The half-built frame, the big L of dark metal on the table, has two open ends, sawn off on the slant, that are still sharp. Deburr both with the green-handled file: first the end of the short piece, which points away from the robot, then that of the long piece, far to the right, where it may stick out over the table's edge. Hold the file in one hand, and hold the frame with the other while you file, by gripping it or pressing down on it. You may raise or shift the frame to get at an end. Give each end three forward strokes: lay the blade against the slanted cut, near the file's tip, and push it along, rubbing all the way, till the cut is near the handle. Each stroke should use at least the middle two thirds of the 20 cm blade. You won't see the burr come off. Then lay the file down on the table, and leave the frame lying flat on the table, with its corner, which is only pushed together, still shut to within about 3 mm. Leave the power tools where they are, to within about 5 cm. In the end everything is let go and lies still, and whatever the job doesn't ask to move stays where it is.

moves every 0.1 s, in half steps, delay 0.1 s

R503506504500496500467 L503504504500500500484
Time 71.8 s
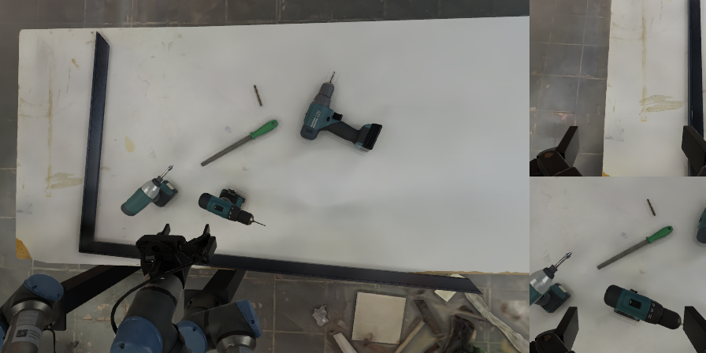C586 R443697223501587550600499500087 L259699224501588547600498502087

R503510507500492500467 L508508509502500500484
R510524520500482500468 L516520519502500500485
R512536528500474502486 L524530528504502499500
R520552541502462502500 L534544540506502501500
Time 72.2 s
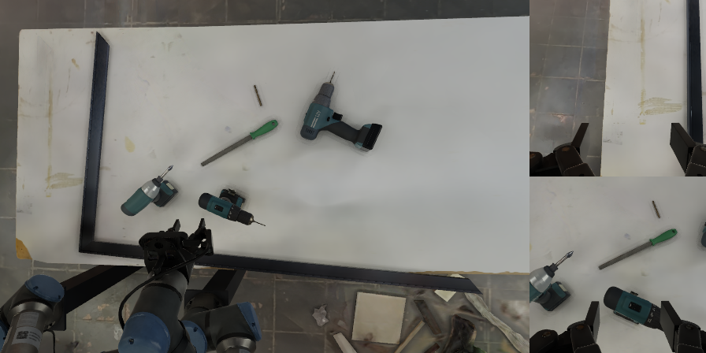C586 R444699226497586550600500507054 L261701226502587548600497501071

R521560547502456502500 L542554549508502500500
R526564552502452502500 L550564559508502500500
R524566550502452502500 L555570565508502500500
R526566550502452502500 L558572568508502500500
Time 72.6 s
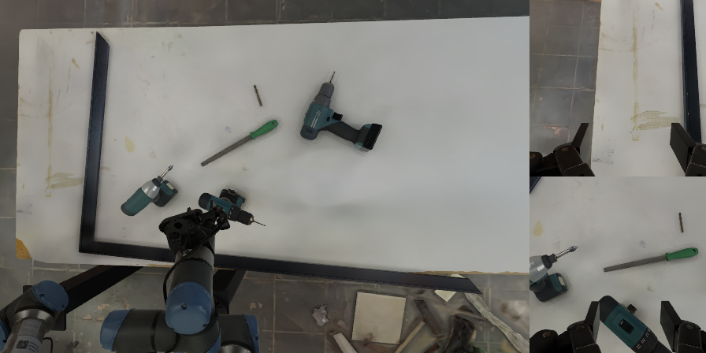C586 R448710234482586548594500534054 L269711236502585553600498500071

R524566550502452502500 L560574566510502500500
R526566552502452502500 L558572566510502500500
R524564552503450504500 L558574566510502500500
R526564552503450504500 L558572568510502500500
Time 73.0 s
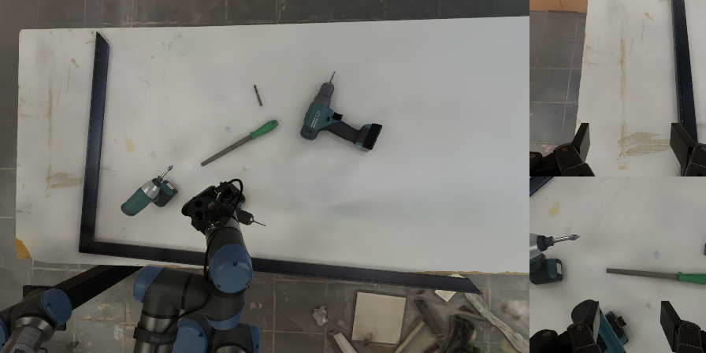C586 R452722243467585542579501561054 L279724248502581558600498499071

R526564550503450504500 L560574568510502500500
R526564550503452504500 L560574568510502500500
R524564550503452504500 L558574568508502500500
R524564552501452506500 L558574566508504498500
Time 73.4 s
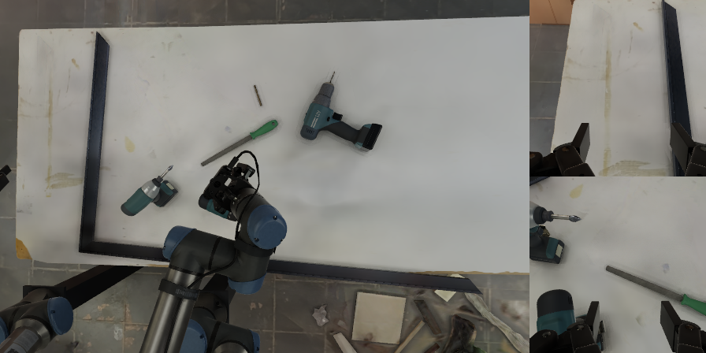C586 R457734252454583531557501582054 L290737260503577563600498497071

R526566552501452506500 L558574566508504500500
R528566552501452506500 L560574566510502500500
R526566550503452506500 L560574568510502500500
R526564550503452507500 L558570568510502500500
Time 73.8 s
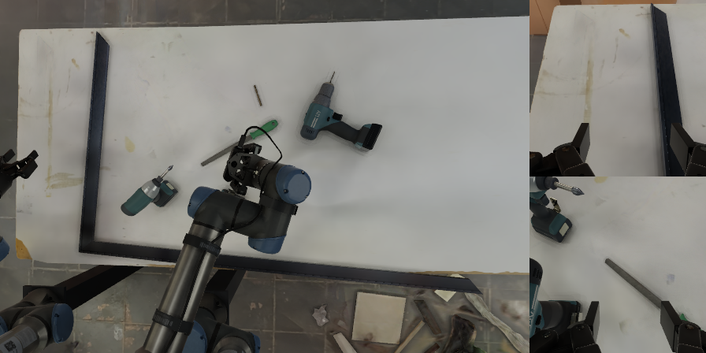C586 R461745261444581515529502596054 L301750273504574568600499495071

R526566552502452508500 L558572568510502500500
R529568553500452510500 L558572568510502500500
R529570553500452510500 L560572568510502500500
R531574555500452512500 L558572568510502500500
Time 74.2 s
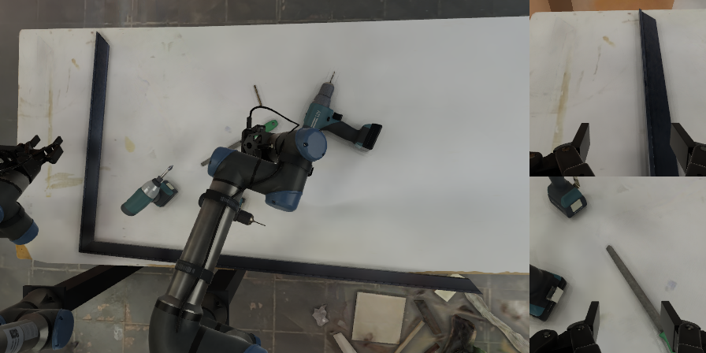C586 R466757270437578498499502600054 L311763285505569572600499494071

R532576557498454513500 L558572566510502500500
R532580561497454517500 L553568563508502500500
R533584563496456519500 L552562557508502500500
R532578559496462519500 L542550547506502501500
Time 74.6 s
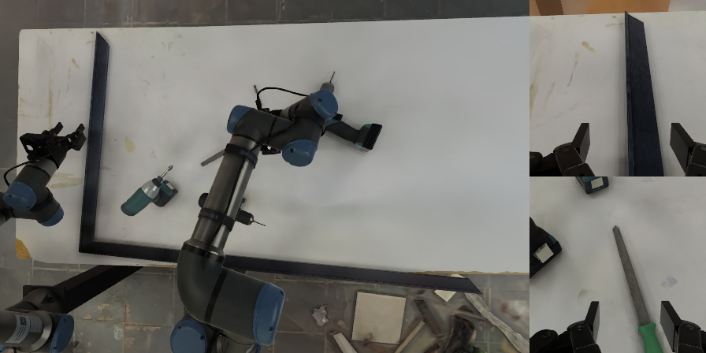C586 R472771281434572478470502595054 L321776297506564576600500492071

R528572552495470517500 L534542538506502499500
R519550537496480513500 L521526524
R513536526496488509500 L516520517
R506516511497494505500 L507508507
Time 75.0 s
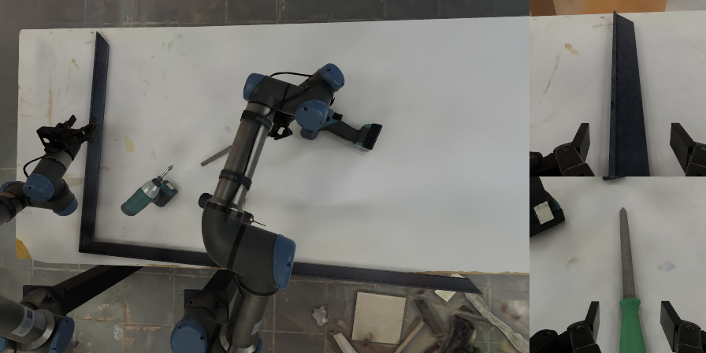C586 R476782290432564464453500588054 L327782303507562578600500491071

R503508506 L503504504
hold
hold
hold
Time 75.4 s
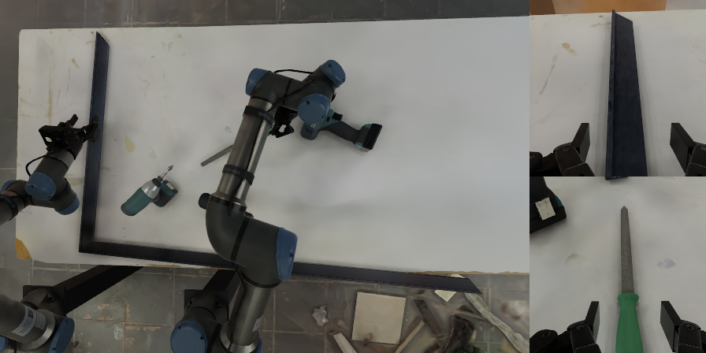C586 R477784291432563462452500588054 L328783304507562578600500491071

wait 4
R493508497 L500508500
R487516494499500504500 L500518500
R473538487495502507500 L498544500
R464550485496502511500 L498562500
R464562483495502507500 L498564500
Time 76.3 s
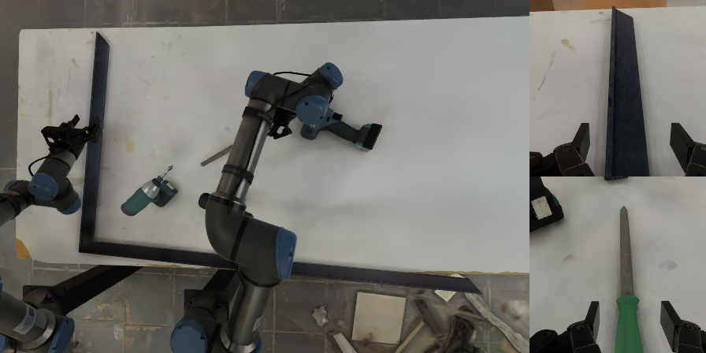C586 R474788289430560462452500588054 L327788304507562578600500491071

R471552487499500504500 L500554500
R482538491 L500538500
R487524494 L500528500
R494508499 L500514502
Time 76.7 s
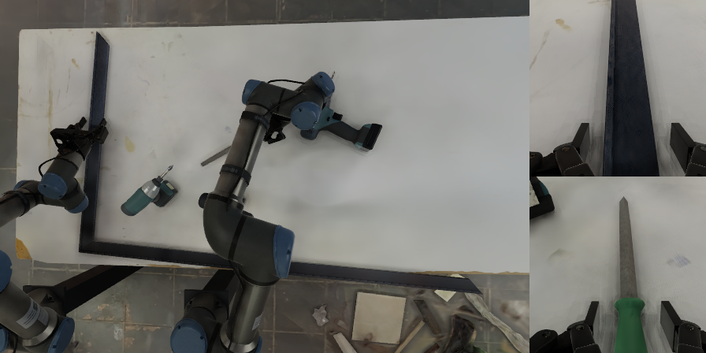C586 R469797287428558461452500588054 L327796304507562578600499491071

L500508502
R500496500500500500460 L500502502500500502460
R500496500500500500460 L500502500500500502460
R500496500500500500460 L500502500500500500460
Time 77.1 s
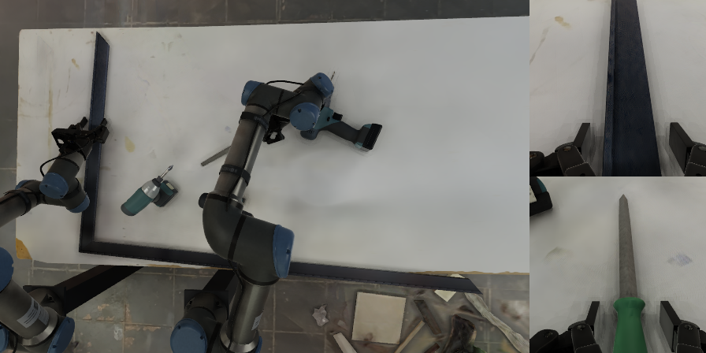C586 R468798287428558461452500588045 L327797304507562578600500491062

R502498500500500500464 L502502500500500500460
R502496500500500500471 L502502500500500500460
R500496500500500500471 L500502500500500500460
R500496500500500500471 L500502500500500500460
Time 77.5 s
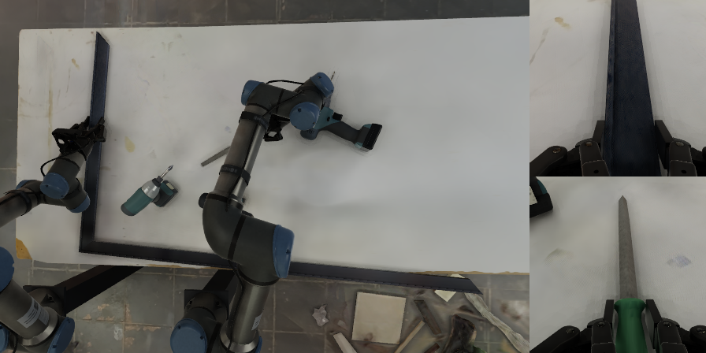C586 R469798287428558461452500588029 L327797304507562578600500491045

hold
hold
hold
hold
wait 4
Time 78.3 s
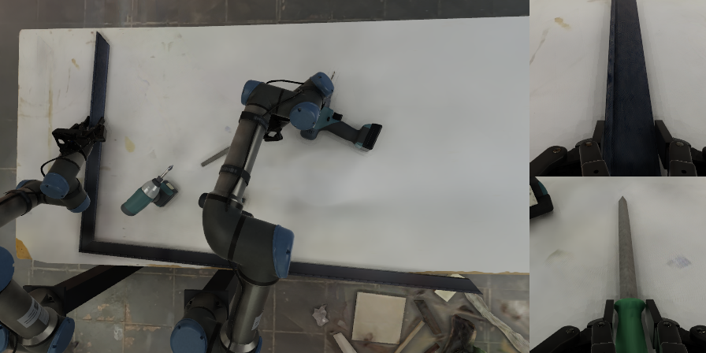C586 R469797287428558461452500588029 L327797304507562579600500491045

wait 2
R500490500502502498490
R498478500503502495490
R493448497506504489490
R489426496507504484490
R472396501510510478490
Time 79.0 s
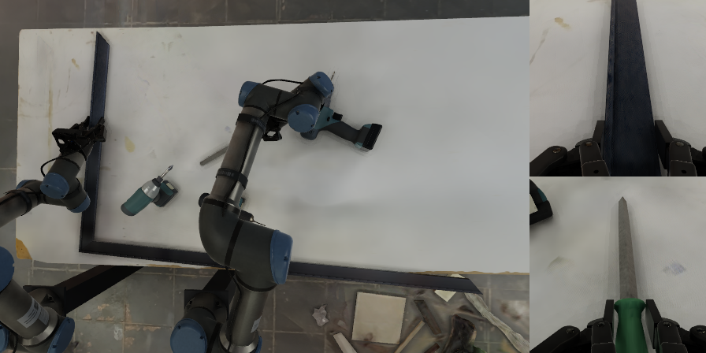C586 R468791287430562464454500589029 L327797304507562579600500491045

R457382510511516473490
R425386525507530474490 L500494498
R409402536506538478490 L500488498502500500490
R391428546503544485490 L500470498508500498490
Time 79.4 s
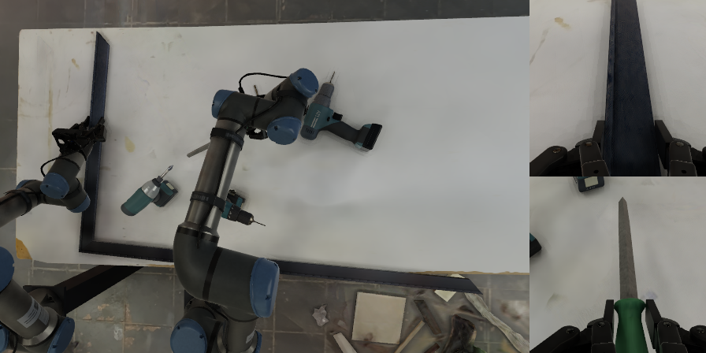C586 R459771290437574476466501594029 L327797304507562578600500491045

R389440548502544487490 L500452500512500498490
R388450550500546490490 L500432498516500499490
R388448550500546490490 L499426496516500499490
R385450549502546491490 L498422492518500499490
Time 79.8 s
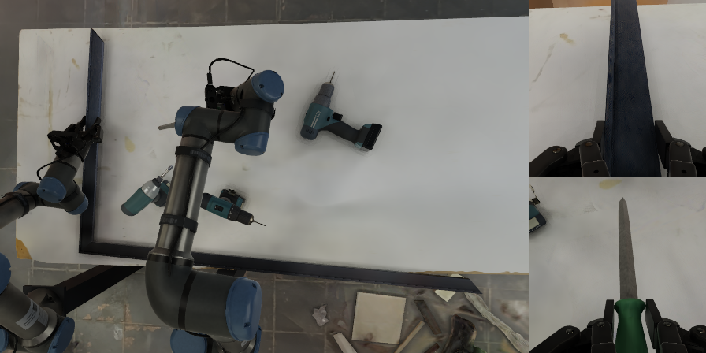C586 R439759299439579495493501600029 L327790303507557582600500491045

R385452549504546491490 L500422490518500499490
R387454549507546493490 L500428490518500499490
R388452550507546493490 L500436492516500499490
R387454549509546494490 L501454494512500498490
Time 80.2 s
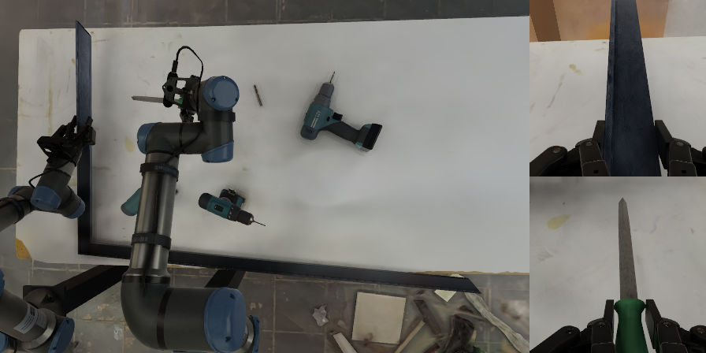C586 R418750308445582515523498597029 L327778301507548587600500492045

R385456549509546494490 L501464494508500498490
R387458547511546494490 L500480498
R385456549509546494490 L500486500
R387456547511546494490 L500492502
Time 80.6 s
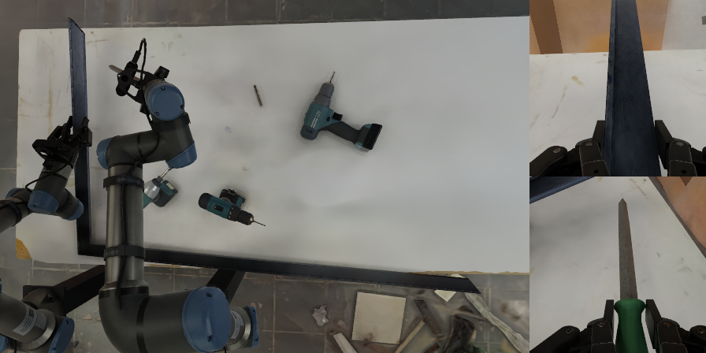C586 R398742317455583535549490586029 L327773301508545589600500492045

R387456549511546496490 L500492502
R389456546513544495490 L500492502
R391456548513544495490 L500492500
R404468541511538496490 L500494500
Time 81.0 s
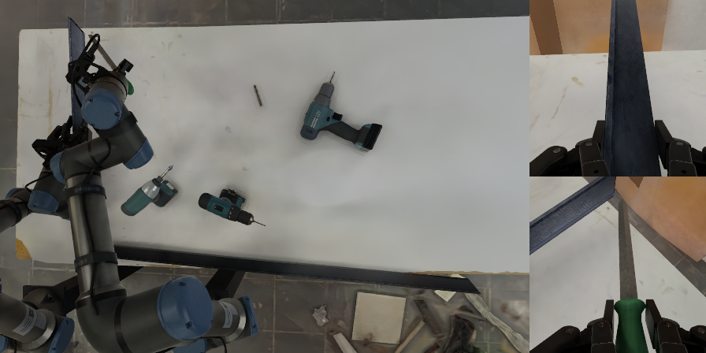C586 R377733325470580552571483568029 L327773301508544589600500492045

R417474537509534496490
R445486523506522497490
R462494516504514497490
R485502507
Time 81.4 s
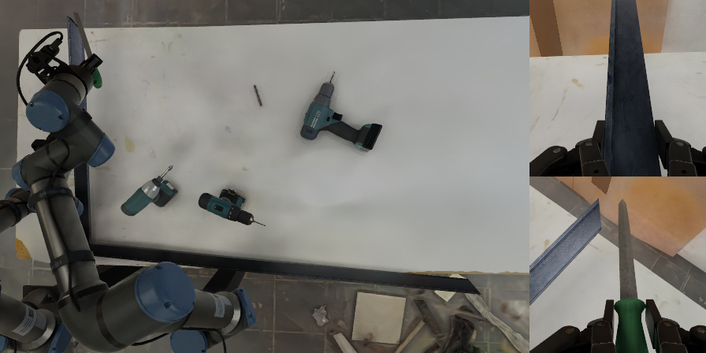C586 R364727331483578561582478552029 L327772301508544590600500492045

R493504503
R498506502
R500506502
R500506502
R500506500
R500506500
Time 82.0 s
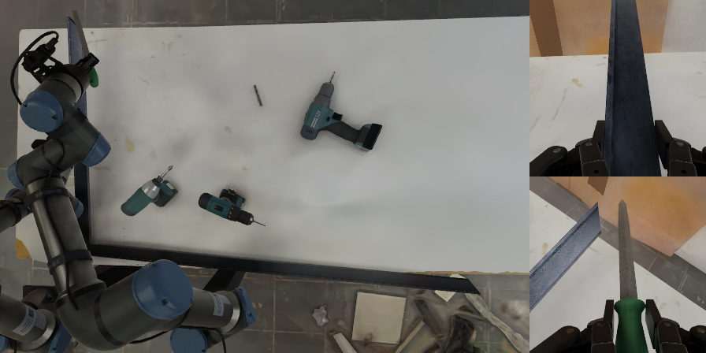C586 R362727332484577561583477551029 L327772301508544590600500492045

R500504500
hold
hold
hold
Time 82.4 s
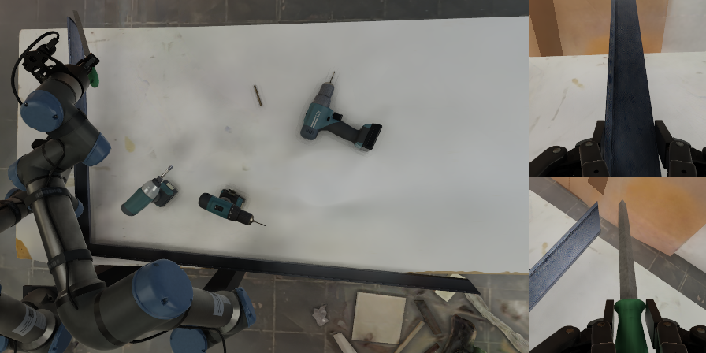C586 R362728332484577561583477551029 L327772301508544590600500492045

hold
R491518498
R485536495
R478552490500500502490
R478554490
R480546492
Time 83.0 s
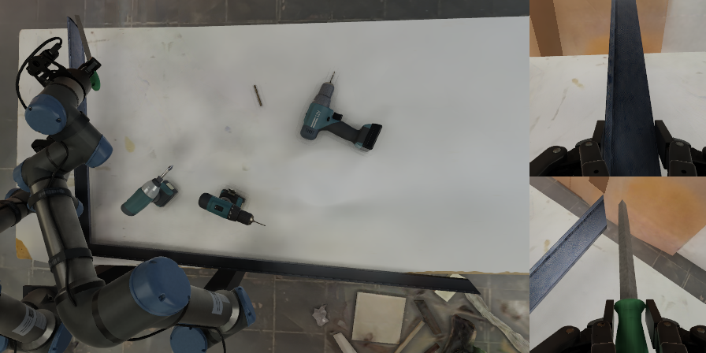C586 R360734331484577561583477551029 L327772301508544590600500492045

R485536495
R485520495
R483516495
R482510503
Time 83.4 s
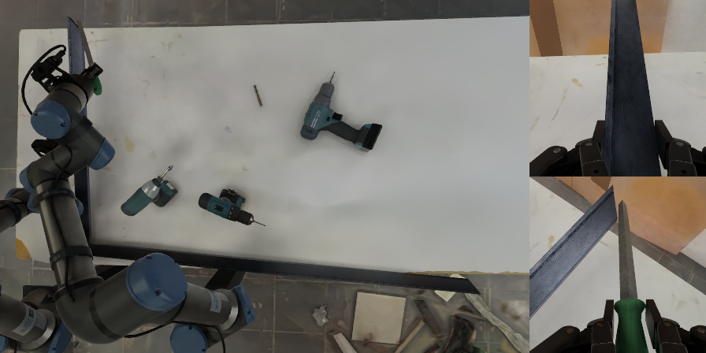C586 R357740330484577561583478551029 L327772301508544590600500492045

R486510513
R478516535
R471520550
R459530573
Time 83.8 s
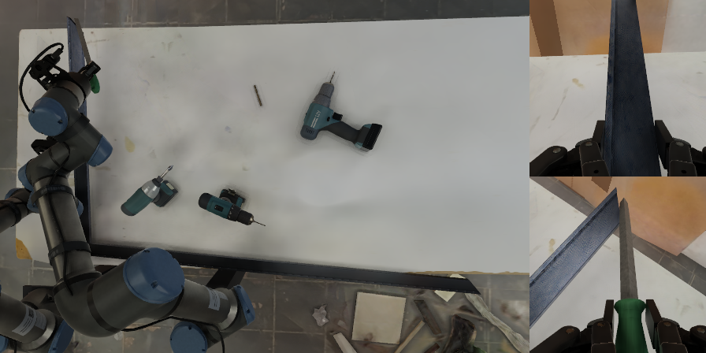C586 R353743333484577562583477550029 L327772301508544589600500492045

R457534584
R453538593
R453538591
R452536589
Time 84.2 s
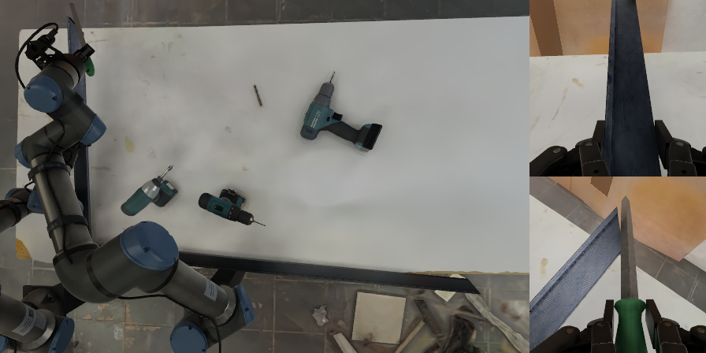C586 R346749348484577562583478550029 L327772301508544589600500492045

R455536584
R462530568
R470524555
R480516532
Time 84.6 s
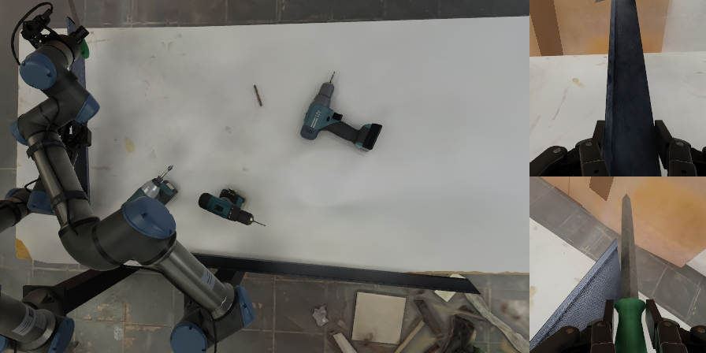C586 R338754363484577562583477550029 L327772301508544589600500492045

R484512523
R502500508
R513488502
R537468458
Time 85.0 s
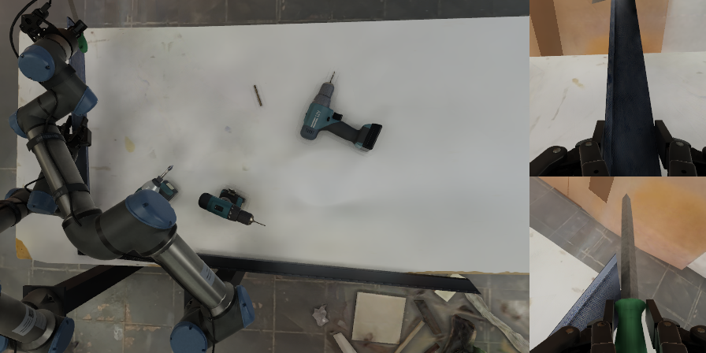C586 R337756367484577562583477550029 L327772301508544589600500492045

R551446425
R567434385
R570432376
R569438372
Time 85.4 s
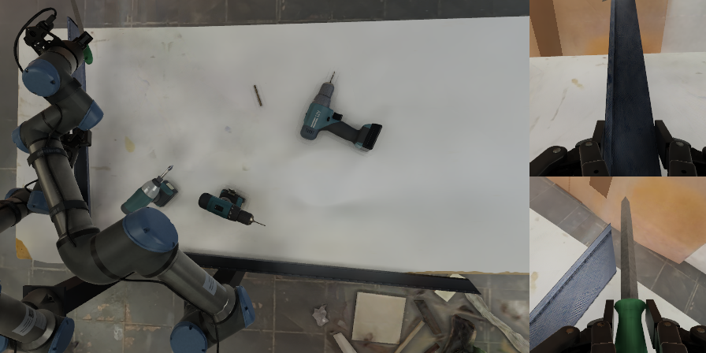C586 R346749353484578561583478551029 L327772301508544590600500491045

R560440380
R544454410
R532466435
R515480473
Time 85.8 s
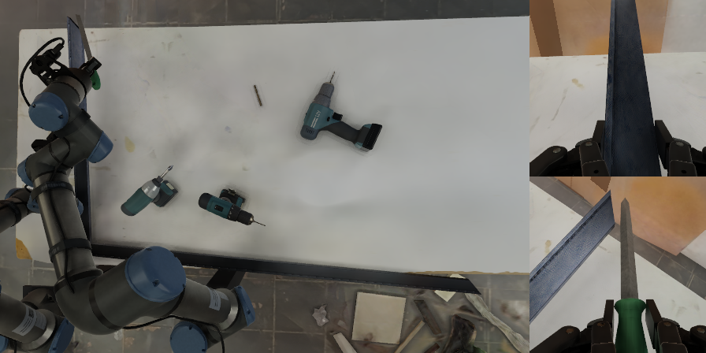C586 R356740333484577561583478551029 L327772301508544590600500492045

R506488489
R498492500
R500496500
hold
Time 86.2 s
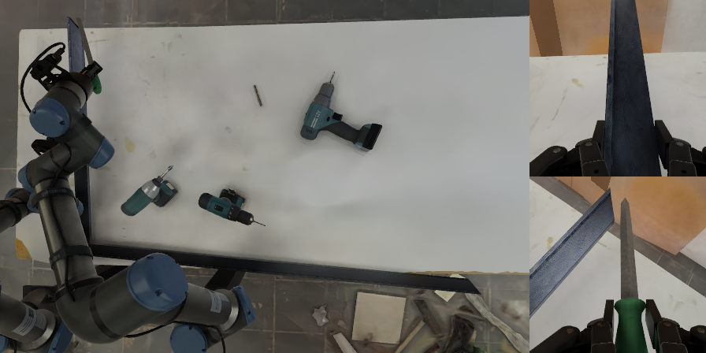C586 R358738330483577561583478551029 L327772301508544589600500492045

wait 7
R498506498500498500490
R495512495498494498490
R489516494
R485518495
R483516505
R484518513
